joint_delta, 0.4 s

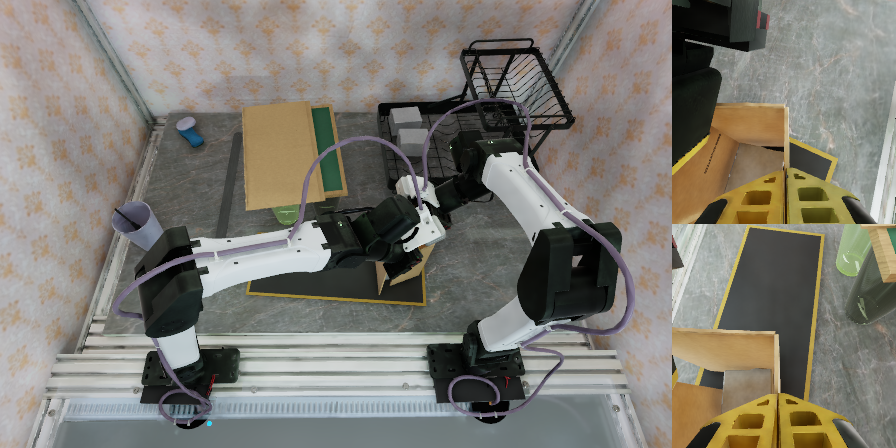R joints 5 90 71 -70 -46 -89, 262 -157 176, -7 72 -69, 100 9 0, 2. L joints -65 106 84 -23 1 2, 188 -169 174, 24 -66 -71, -94 -34 0, 2. Camera -131 -2 854, 49 -1 -87, -2 -100 0

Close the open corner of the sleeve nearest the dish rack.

R499502497506500500498 L542495498482598603498
